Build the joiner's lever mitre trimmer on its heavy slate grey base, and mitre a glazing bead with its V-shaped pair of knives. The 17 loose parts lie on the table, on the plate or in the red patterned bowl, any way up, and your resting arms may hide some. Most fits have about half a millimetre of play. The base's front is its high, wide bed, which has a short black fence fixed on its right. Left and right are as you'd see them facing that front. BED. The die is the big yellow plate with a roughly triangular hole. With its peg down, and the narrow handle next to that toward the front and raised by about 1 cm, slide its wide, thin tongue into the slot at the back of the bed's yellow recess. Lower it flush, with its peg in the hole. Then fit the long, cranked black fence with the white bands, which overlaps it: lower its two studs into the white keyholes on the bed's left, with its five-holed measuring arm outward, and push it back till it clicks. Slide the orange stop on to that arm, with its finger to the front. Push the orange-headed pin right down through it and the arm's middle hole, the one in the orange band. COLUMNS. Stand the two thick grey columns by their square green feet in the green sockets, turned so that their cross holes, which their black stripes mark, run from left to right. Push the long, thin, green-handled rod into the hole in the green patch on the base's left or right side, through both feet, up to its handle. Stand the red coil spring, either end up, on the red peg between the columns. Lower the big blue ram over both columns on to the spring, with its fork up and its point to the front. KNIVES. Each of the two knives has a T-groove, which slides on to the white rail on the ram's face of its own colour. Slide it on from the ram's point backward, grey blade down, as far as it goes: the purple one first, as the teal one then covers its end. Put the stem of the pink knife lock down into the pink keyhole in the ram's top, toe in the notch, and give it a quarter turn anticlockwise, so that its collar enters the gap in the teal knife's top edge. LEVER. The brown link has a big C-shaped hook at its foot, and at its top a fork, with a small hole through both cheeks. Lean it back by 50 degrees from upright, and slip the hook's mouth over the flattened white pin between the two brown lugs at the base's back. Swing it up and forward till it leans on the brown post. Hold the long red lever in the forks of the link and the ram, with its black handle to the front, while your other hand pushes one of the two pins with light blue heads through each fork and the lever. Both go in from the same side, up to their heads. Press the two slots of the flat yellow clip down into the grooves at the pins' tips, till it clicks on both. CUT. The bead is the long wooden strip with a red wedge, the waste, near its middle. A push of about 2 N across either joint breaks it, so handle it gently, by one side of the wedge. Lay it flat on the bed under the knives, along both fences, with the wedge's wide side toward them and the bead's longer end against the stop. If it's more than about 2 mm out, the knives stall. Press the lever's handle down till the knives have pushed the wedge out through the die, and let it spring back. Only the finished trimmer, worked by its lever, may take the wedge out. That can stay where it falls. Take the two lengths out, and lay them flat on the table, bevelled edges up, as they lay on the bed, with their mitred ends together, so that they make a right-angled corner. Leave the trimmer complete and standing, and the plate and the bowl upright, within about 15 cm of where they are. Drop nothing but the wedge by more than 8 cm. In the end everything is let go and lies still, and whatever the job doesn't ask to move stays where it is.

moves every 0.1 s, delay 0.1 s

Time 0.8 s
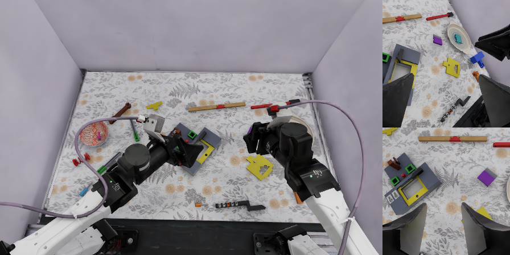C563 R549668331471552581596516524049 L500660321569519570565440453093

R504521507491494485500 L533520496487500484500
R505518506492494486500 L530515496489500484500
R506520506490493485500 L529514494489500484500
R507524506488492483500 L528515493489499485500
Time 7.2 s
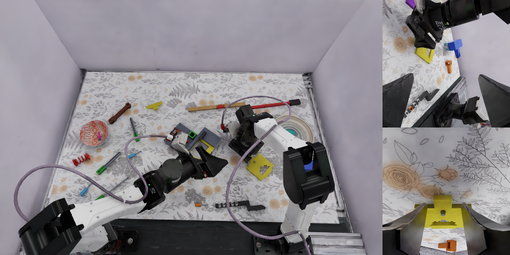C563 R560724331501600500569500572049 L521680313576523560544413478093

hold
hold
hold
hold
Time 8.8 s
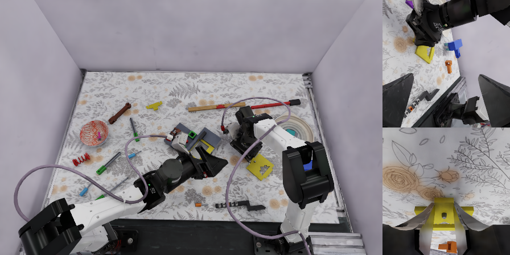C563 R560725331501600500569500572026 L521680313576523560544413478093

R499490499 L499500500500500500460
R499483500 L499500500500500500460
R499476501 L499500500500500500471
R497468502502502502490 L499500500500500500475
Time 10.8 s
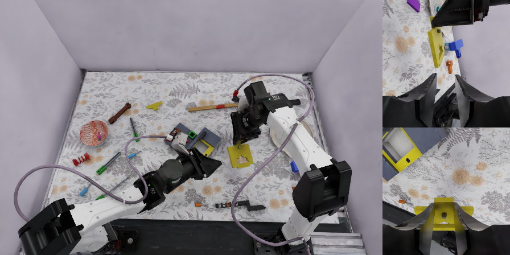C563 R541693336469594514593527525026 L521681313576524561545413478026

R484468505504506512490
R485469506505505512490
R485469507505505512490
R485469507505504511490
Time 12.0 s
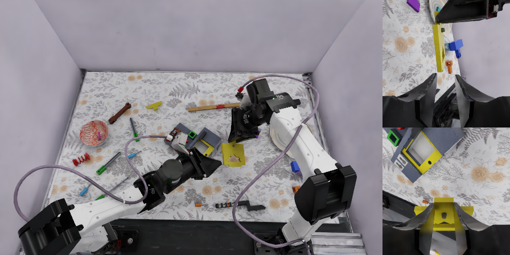C563 R536687336460591515592538511026 L521680313576523561545413478026

R492476509508499507490
R493478508508499506490
R495484506506499504490
R497493504503499502490
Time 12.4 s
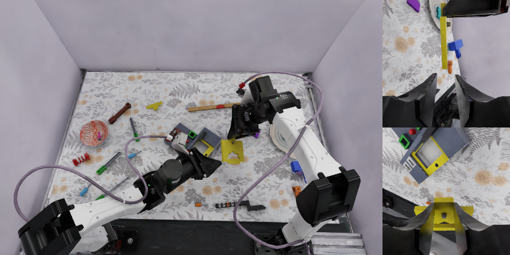C563 R535682337456588520590542514026 L521680313576523561545413478026

R498501502
R500505501
R501506500
R501506500
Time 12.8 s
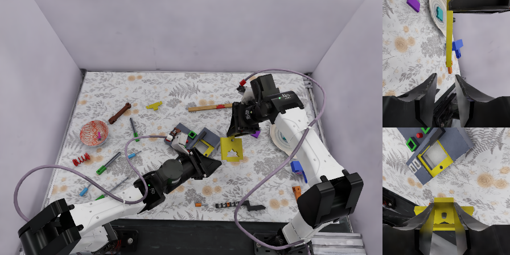C563 R534680338454586522589543515026 L521680313576523561545413478026

R501506500
R500506500
R500506500
R501506500
R501505500
R501505500
R501504500
R501502499
hold
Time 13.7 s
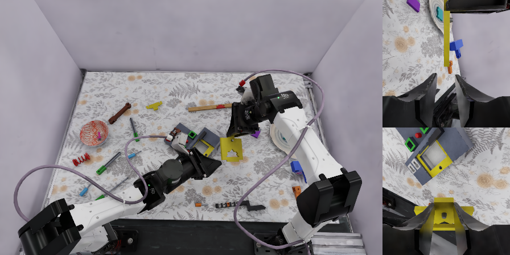C563 R534681338455586521589543515026 L521680313576523561545413478026

hold
L503500505500500500507
L505501509500500501507
L509502513501500501506
L512502515
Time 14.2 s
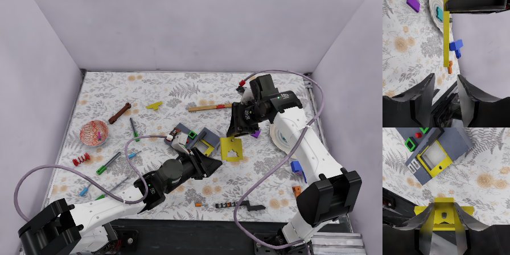C563 R534681338455586521589543515026 L522680313576523561544413478032

L512504516
L511502515
L510500513
L509498512
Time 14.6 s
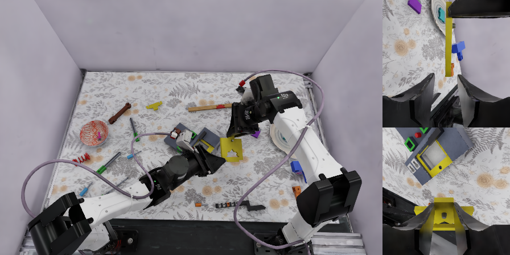C563 R534681338455587521589543515026 L525682316575525561546414479033

L509498512
L509498512
L508498512
L508499511
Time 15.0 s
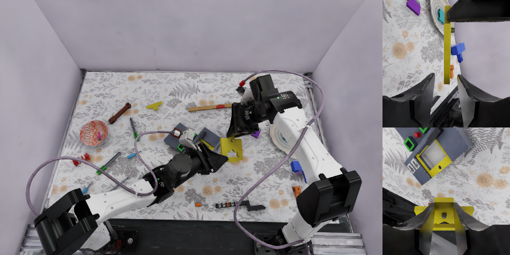C563 R534681338455587521589543515026 L527683317575525561546414479033

L506498510
L506498509
L504498508
L504497508
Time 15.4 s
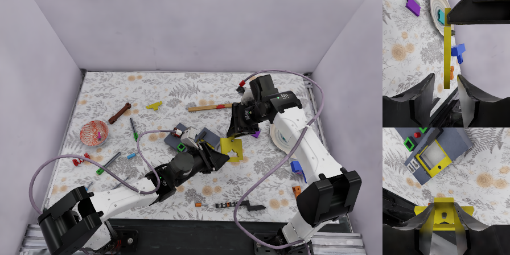C563 R534681338455587521589543515026 L528683318575525561546414479033

L503497507
L503498507
L502498507
L502498507
L502498506
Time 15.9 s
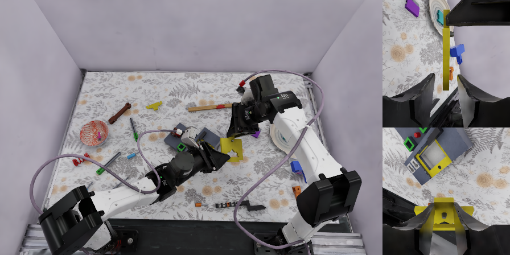C563 R534681338455587521589543515026 L528683319575525561545413479033

L502498504
L501499501
hold
hold
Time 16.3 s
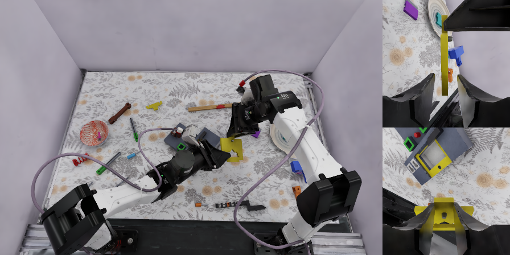C563 R534681338455587521589543515026 L529682320576523561545413478033

hold
hold
L499501500500500500467
L499501500500500500467
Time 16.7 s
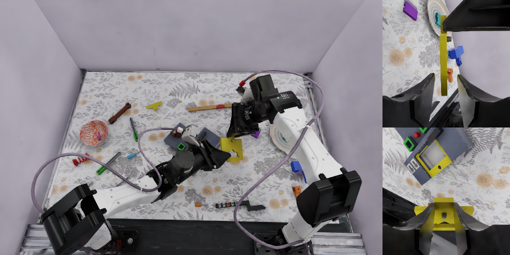C563 R534681338455587521589543515026 L529682320576523561545414477028

L500502500499500500478
L500500499500500500493
L500500499500500500493
L500500499500500500493
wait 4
R500500500500500500516
R500500500500500500516
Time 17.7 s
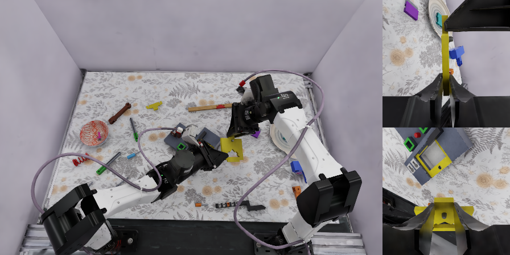C563 R534681338455587521589543515026 L529682320576523561545414477008

R500500500499500500515
hold
hold
hold
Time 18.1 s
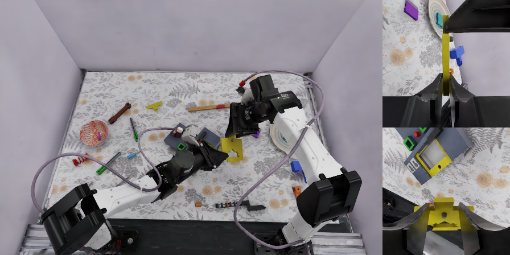C563 R535681338455587521589543515041 L529682320576524561545414477008

hold
R499499502
R499499502
R499499502
R499499502
R499500502
hold
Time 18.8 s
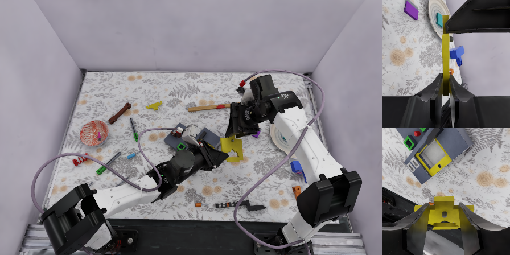C563 R535681338455587521589543515041 L529682320576524561545414477008

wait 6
R502496500
R505491498
R509484496
R512481493
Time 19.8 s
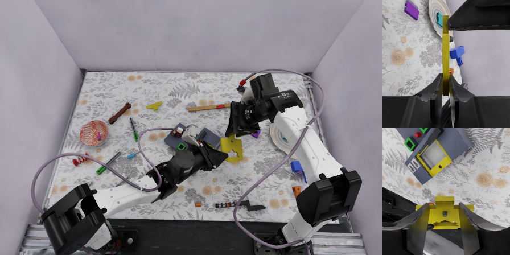C563 R535680338455587521589543515041 L529683320576524561545414477008

R513479491
R512478489
R509481487500498500500
R507485487500497499500
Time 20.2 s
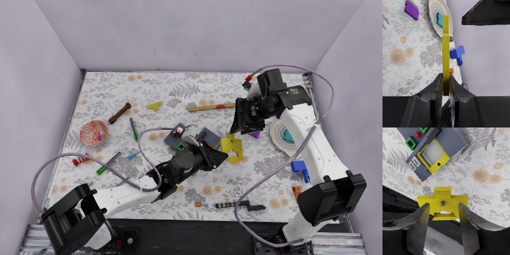C563 R538675338455587522589542514041 L529683320576524561545414477008

R504490485501495498500 L504499500503502502493
R503490485502493498500 L508498500506504504493
R503491484504491497500 L510497502512506506493
R503490483506489496500 L512496506515507508493
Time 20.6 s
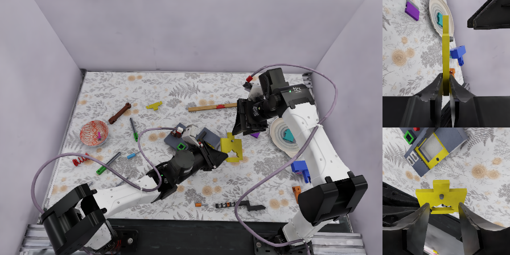C563 R540674336456588520590541517041 L529683320576524561547415475008

R504490481508486494500 L513495508519509510493
R505491478509483492500 L512492509522511511493
R505494474509480490500 L509491509524512512493
R506498472509478488500 L507492509525512513493
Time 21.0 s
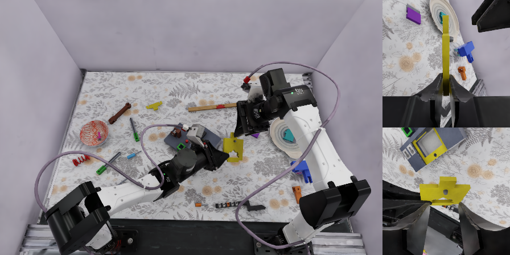C563 R540672334457588521588536529041 L530684321578523558552425459008

R508501473508479488500 L504494511525512513493
R509501475507480489500 L501496513525511513493
R509500478506483490500 L500496513525511513493
R509500480505485491500 L499496513526512512493
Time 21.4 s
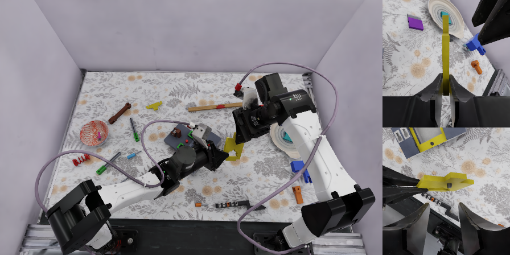C563 R541672329461590519584526548041 L530684322581521554555443439008

R508501482504487492500 L499495513526512512493
R507501483504489493500 L498496513526512512493
R506500484503491494500 L497497512526512512493
R506500485503492495500 L497498511526512512493
